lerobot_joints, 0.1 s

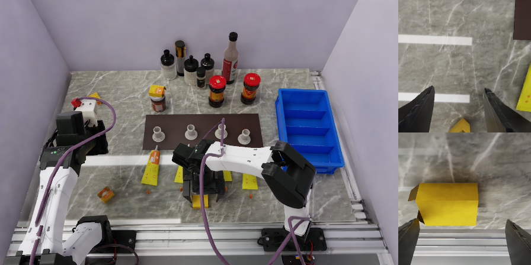R joints 59 108 73 -58 1 59, 134 -19 38, -1 -2 -100, 2 -100 2, 80. L joints 3 54 51 -41 1 0, 265 318 189, 73 3 -69, 4 -100 1, 48. Camera -181 1 957, 53 -1 -85, -1 -100 0
{"right_j1.pos": 58.8, "right_j2.pos": 107.8, "right_j3.pos": 73.4, "right_j4.pos": -57.8, "right_j5.pos": 0.6, "right_j6.pos": 58.6, "right_grip.pos": 96, "left_j1.pos": 3.4, "left_j2.pos": 53.8, "left_j3.pos": 51.3, "left_j4.pos": -41.1, "left_j5.pos": 0.6, "left_j6.pos": 0.3, "left_grip.pos": 59}

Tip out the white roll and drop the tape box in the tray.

{"right_j1.pos": 60.3, "right_j2.pos": 98.7, "right_j3.pos": 69.6, "right_j4.pos": -48.6, "right_j5.pos": 2.1, "right_j6.pos": 43.0, "right_grip.pos": 97, "left_j1.pos": 3.4, "left_j2.pos": 53.8, "left_j3.pos": 51.3, "left_j4.pos": -41.1, "left_j5.pos": 0.6, "left_j6.pos": 0.3, "left_grip.pos": 58}
